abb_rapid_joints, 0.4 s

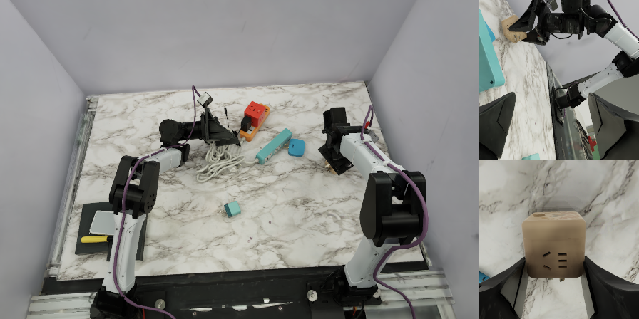R joints 0 110 78 -42 27 59, 394 -355 45, 21 -44 -87, -90 -44 0, 58. L joints -17 150 100 78 71 -96, 457 -17 149, -2 -99 14, -35 14 93, 83. Camera -3 -21 889, 45 -1 -89, -6 -100 -1
T_ROB_R: MoveAbsJ [-0.3,110.3,77.7,-42.2,26.6,59.3], vmax, fine, tool0;
T_ROB_R: g_MoveTo 57.6;
T_ROB_L: MoveAbsJ [-17.0,149.9,99.9,78.3,71.1,-96.4], vmax, fine, tool0;
T_ROB_L: g_MoveTo 82.8;

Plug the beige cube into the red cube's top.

T_ROB_R: MoveAbsJ [-0.3,106.5,82.1,-48.2,24.1,57.9], vmax, fine, tool0;
T_ROB_R: g_MoveTo 16.2;
T_ROB_L: g_MoveTo 83.7;
